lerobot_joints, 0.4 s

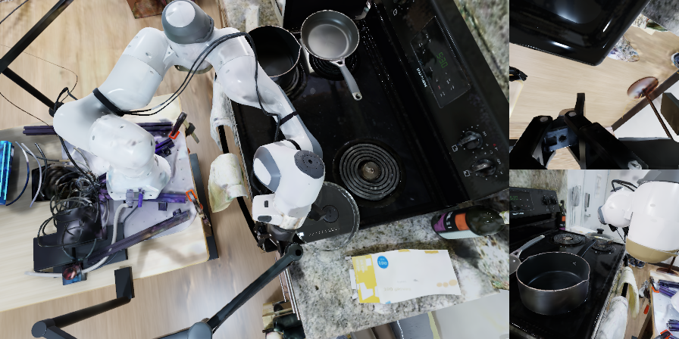R joints 51 82 -89 -134 60 119 79, 331 -375 113, -32 -45 -83, 51 -83 25, 75. Camera 287 -370 961, 7 28 -96, 97 -25 0
{"j1.pos": 51.5, "j2.pos": 82.2, "j3.pos": -89.1, "j4.pos": -134.4, "j5.pos": 60.2, "j6.pos": 119.2, "j7.pos": 79.0, "grip.pos": 85}

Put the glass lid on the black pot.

{"j1.pos": 51.7, "j2.pos": 76.0, "j3.pos": -99.2, "j4.pos": -121.5, "j5.pos": 54.2, "j6.pos": 102.8, "j7.pos": 86.1, "grip.pos": 84}
